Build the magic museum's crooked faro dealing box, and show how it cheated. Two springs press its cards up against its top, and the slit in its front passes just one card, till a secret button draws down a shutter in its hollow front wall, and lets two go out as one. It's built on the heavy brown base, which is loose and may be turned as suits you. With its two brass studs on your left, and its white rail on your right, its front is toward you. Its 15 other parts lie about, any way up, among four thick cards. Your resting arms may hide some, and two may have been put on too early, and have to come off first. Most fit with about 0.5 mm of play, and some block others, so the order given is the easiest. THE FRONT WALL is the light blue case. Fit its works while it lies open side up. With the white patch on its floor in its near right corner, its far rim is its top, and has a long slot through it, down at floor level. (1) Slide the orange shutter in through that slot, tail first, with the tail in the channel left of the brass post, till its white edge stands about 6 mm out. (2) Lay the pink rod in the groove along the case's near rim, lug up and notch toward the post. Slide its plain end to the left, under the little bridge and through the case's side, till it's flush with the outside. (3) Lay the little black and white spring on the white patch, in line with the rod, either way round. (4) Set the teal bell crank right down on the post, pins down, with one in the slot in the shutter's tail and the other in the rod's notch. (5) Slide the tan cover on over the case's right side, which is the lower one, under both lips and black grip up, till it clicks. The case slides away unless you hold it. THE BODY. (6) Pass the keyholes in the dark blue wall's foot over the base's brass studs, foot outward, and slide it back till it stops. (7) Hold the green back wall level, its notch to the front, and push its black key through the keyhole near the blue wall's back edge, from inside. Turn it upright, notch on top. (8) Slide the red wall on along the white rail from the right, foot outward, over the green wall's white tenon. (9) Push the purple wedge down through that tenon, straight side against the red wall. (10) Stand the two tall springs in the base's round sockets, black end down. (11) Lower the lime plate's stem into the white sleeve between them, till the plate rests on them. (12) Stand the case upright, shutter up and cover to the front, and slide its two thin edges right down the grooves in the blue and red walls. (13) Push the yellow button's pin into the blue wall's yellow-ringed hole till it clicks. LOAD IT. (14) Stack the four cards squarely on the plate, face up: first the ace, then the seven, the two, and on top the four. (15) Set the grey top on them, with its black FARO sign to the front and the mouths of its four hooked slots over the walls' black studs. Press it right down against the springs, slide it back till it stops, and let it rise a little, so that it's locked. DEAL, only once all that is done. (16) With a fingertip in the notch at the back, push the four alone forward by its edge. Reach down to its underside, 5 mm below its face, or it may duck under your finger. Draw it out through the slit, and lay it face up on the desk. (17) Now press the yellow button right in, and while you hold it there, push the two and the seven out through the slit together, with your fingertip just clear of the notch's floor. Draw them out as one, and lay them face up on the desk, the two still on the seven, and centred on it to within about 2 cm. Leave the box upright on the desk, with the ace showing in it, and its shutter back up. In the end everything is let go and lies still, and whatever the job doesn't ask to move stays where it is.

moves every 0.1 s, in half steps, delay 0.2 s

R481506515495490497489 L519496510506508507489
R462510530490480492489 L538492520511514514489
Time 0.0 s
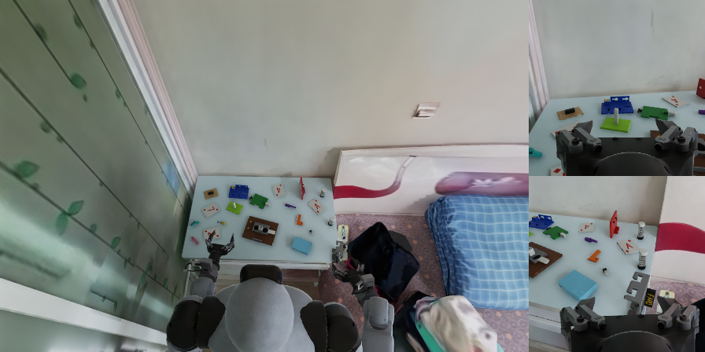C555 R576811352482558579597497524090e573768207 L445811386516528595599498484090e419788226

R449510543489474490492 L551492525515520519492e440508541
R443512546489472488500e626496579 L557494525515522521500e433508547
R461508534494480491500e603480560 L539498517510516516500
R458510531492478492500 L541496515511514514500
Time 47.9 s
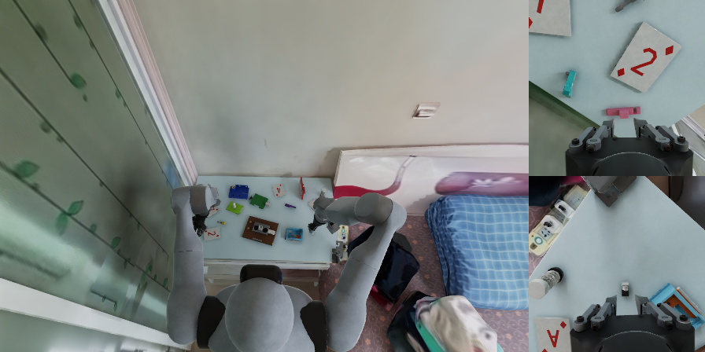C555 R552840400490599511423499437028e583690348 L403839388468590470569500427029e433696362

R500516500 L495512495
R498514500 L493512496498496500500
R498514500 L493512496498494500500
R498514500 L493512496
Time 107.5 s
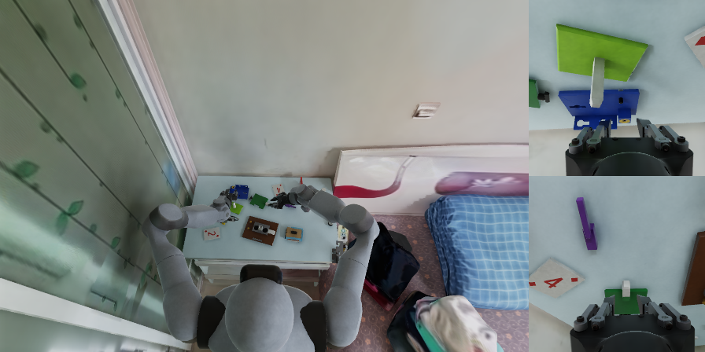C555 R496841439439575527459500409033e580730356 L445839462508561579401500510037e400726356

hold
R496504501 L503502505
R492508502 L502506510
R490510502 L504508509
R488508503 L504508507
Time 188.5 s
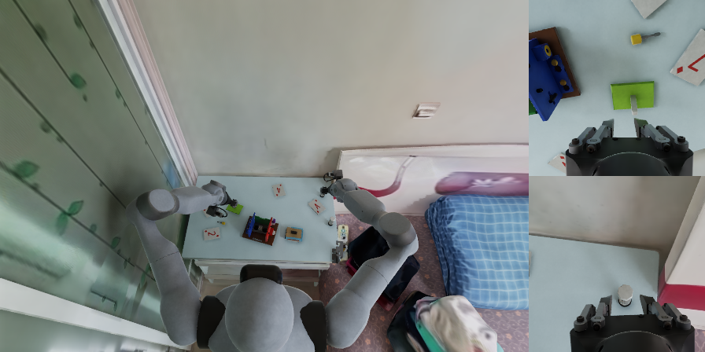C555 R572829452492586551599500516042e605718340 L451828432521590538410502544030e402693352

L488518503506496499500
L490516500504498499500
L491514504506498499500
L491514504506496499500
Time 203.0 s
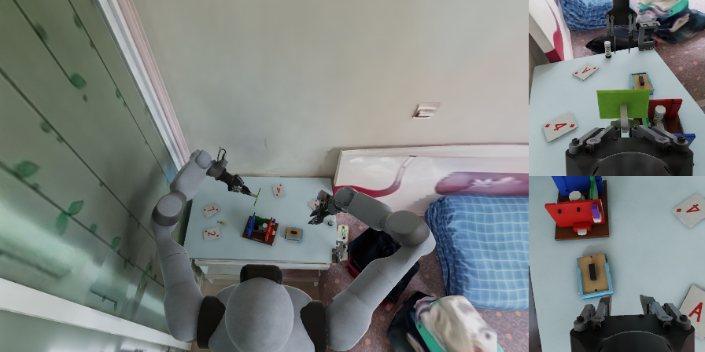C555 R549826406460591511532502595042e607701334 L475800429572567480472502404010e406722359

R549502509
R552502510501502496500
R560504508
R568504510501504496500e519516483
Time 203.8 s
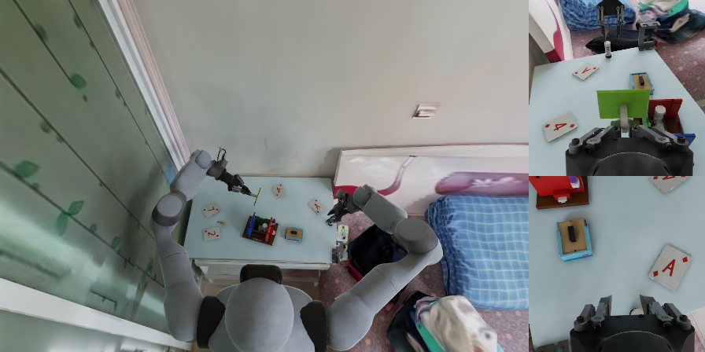C555 R572827409464593513534500594042e612705329 L475800429572567480472502404010e406722359

R526502504
R521502503500502498500
R519502502
R515502501
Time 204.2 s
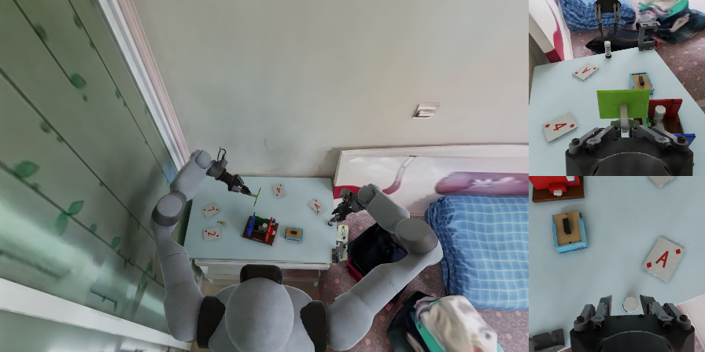C555 R577827410465593513535500594042e613705329 L475800429572567480472502404010e406722359

R515502501
R515502501
R516502500
R510502500
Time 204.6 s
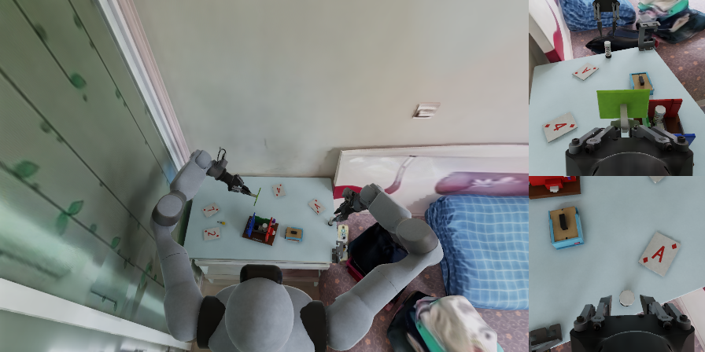C555 R579828410466593513535500594042e613705329 L475800429572567480472502404010e406722359

R504502499
hold
hold
R500506500
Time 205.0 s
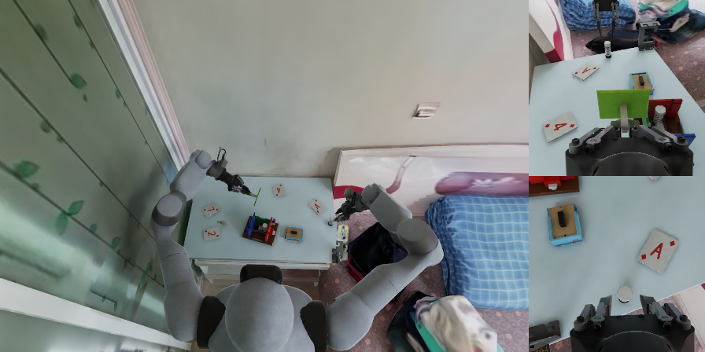C555 R580828410466593513535500593042e613706329 L475800429572567480472502404010e406722359

R498510500500502498500
R496512501
R490510502
R490512502
R491508504
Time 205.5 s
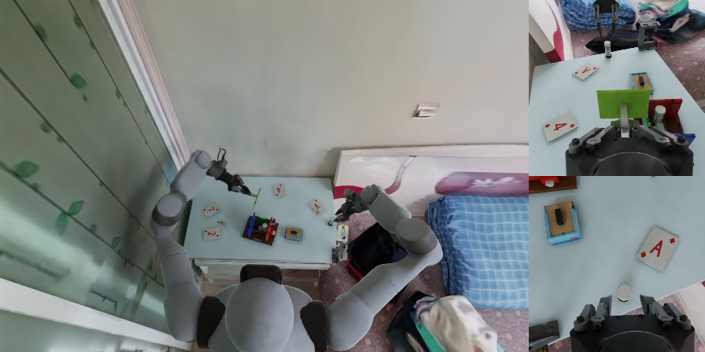C555 R580830410467593513536500593042e613706329 L475800429572567480472502404010e406722359

R493508504
R493510504
R493510504
R493508504
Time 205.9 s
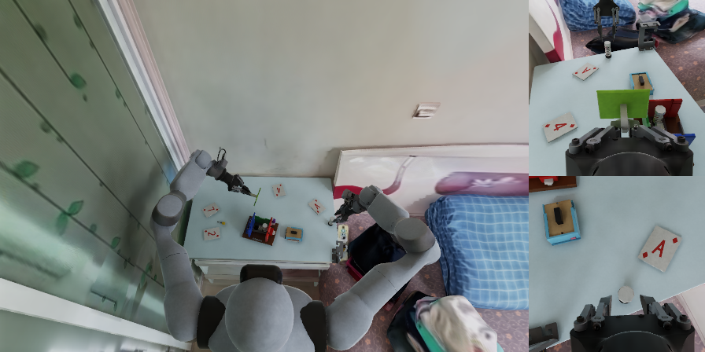C555 R579832410467593513536500593042e612707330 L475800429572567480472502404010e406722359

R491508506 Le505488503
R493506506500500500468 Le505488503
R495500503500500500468
R497498503502500501478
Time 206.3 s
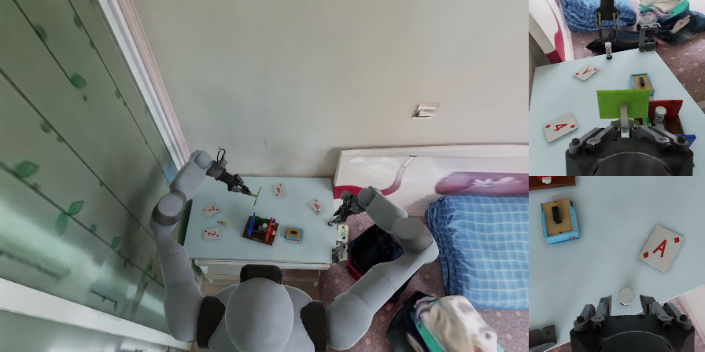C555 R579834411467594513536500593033e612708331 L474800429572567481473502404010e406721359

R497498503502500501487 L504498499
R499498502500500500487
R499498502500500500487
hold
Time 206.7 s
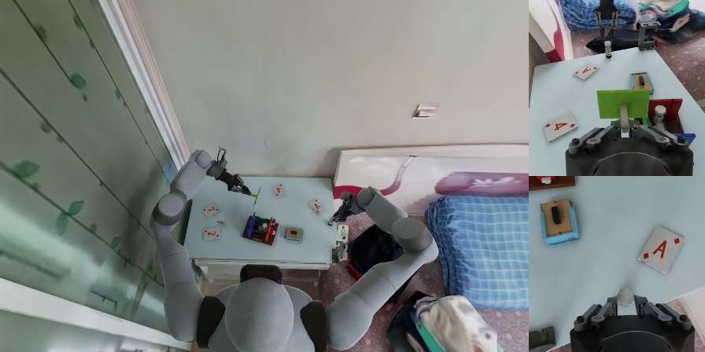C555 R578834411467593513536500593025e612709331 L475800429572567481473502404010e407721359

hold
hold
hold
R498472500
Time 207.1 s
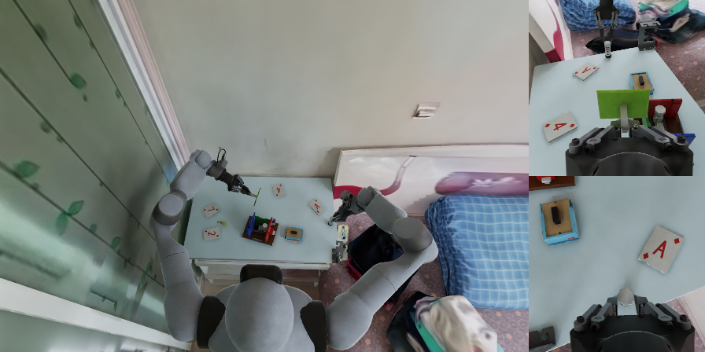C555 R578834411467593513536500593025e612707330 L475800429572567481472502404010e407721359

R498446500
R486416501500506500490
R472402496500512498490
R443404495500512500490e517468461
R424416493500512500490e513478470
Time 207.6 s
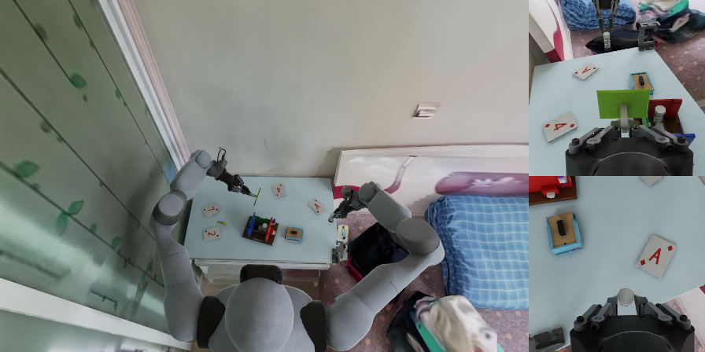C555 R576819411468594514541500591025e613702327 L475800429572567480472502404010e407721359

R420448492500510502490
R421472494502508501490
R427488489500508500490
R448490490
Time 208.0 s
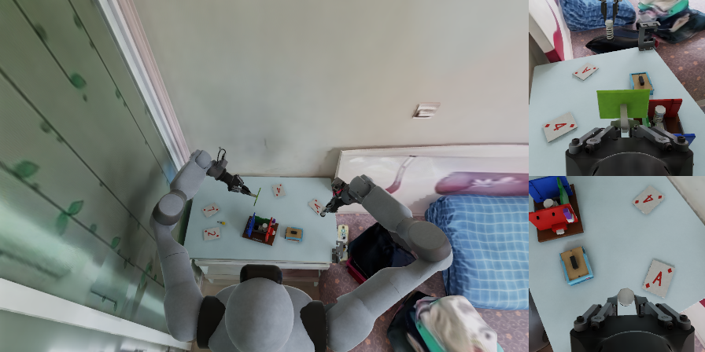C555 R561807411470594518550500587025e614697323 L475800429572567481472502404010e407721359

R451496493500502500490e478474518
R441500496500506498490e471470523
R428500491500504498490
R455502492
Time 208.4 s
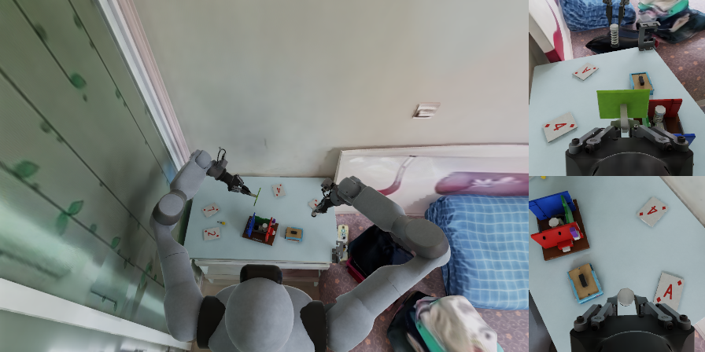C555 R549806409470593519553500585025e612695325 L475800429572567481472502404010e407721359

R453504491498504500490
R440504492498508499490e465476527
R423502488500506500490e455468533
R457500492
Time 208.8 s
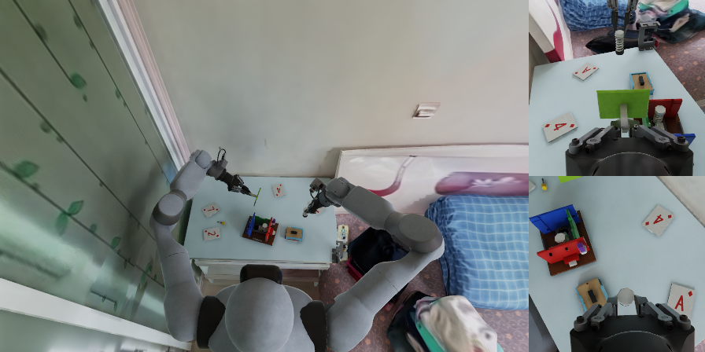C555 R537806408470593520558501582025e608693330 L475800429572567481472502404010e407721359

R459504491500504498490
R441502496500508498490e459480528
R421502488498504500490e447474535
R457502492
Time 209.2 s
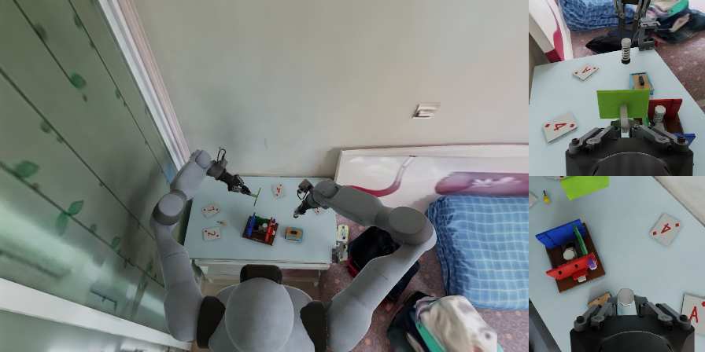C555 R525806407472593522562500579025e601689335 L475800429572567481472502404010e407721359

R460502495500504498490
R441500496500508500490e448476525
R423502488500506500490e433470530
R460502495
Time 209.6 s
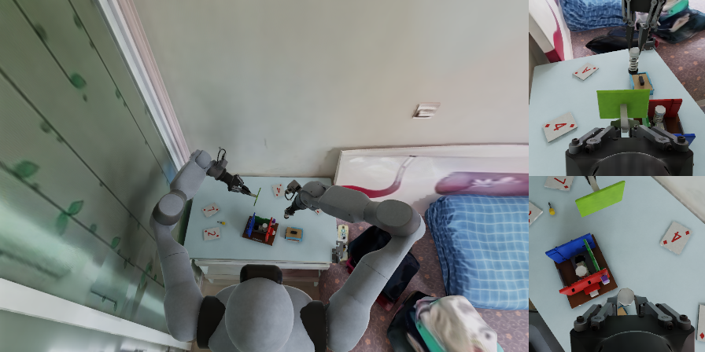C555 R513806406472593523565501576025e592686340 L475800429572567481472502404010e407721359

R458502496500504498490
R442500497500508500490e437478521
R424502491500506500490e424476524
R460502497
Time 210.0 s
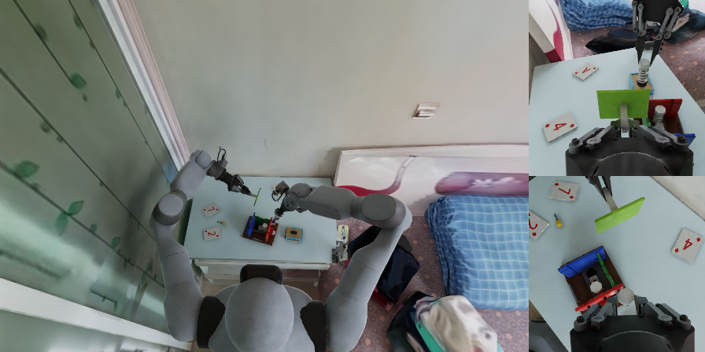C555 R502806405473593524569501573025e582682344 L475800429572567481472502404010e407721359

R456504498502504500490
R442508497500508500490
R423510490500506500490
R454506499
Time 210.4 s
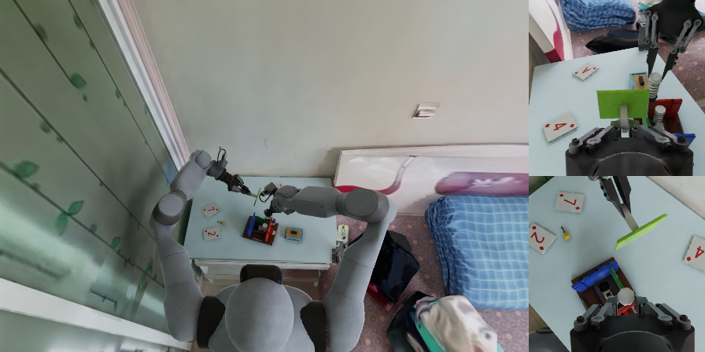C555 R491807404476594526572500569025e572681348 L475800429572567481472502404010e407721359

R467528498500502500490
R469546499500506500490
R473540492
R487534497e507542519
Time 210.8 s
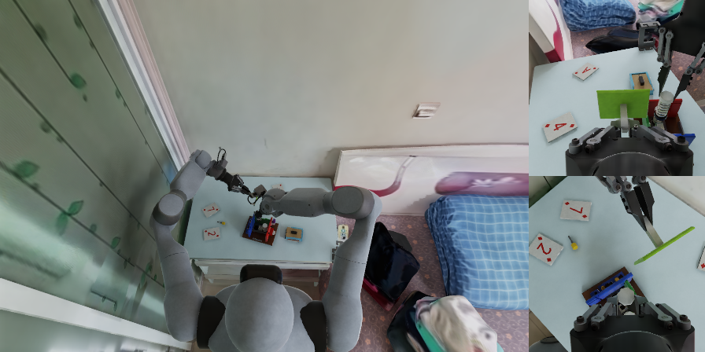C555 R482812403477593527574499567025e565684352 L475800429572567481472502404010e407721359

R495534503e514548517
R497538497
R498522500
R500518502
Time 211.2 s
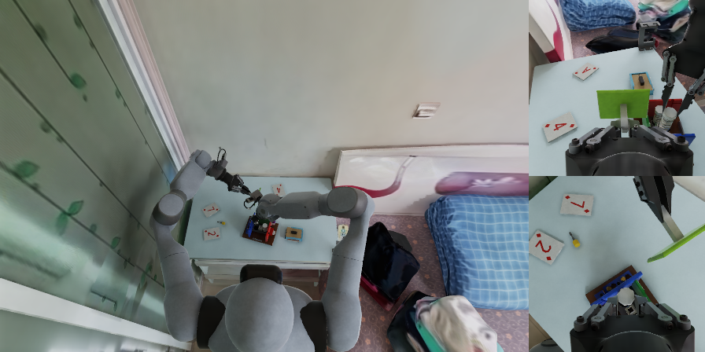C555 R480819403477593527575500567025e563691356 L475800429572567481472502404010e407721359

R500518502e510528508
R502520500e512530507
R500516500
R500514502
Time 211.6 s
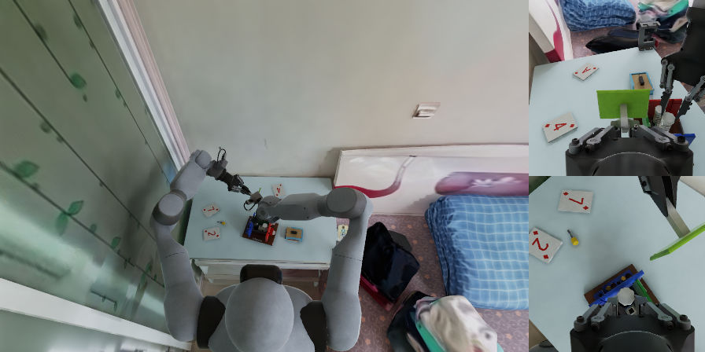C555 R480822403477593527575499567025e564695357 L475800429572567481472502404010e407721359

R500514502
R502516500
R502512500e509520504
R500506500e511518502
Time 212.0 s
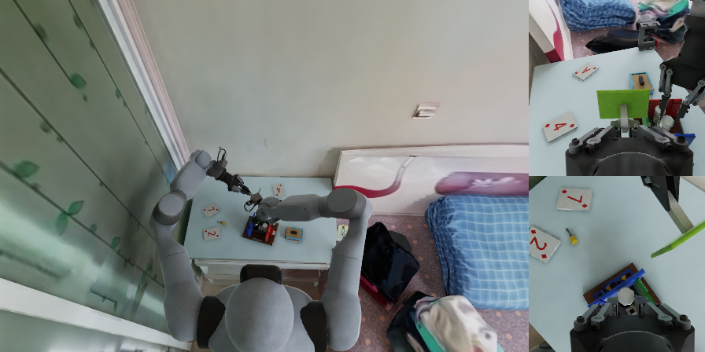C555 R480824403476593527575500566025e565698358 L475800429572567481472502404010e407721359

hold
hold
R503502503
R503502503
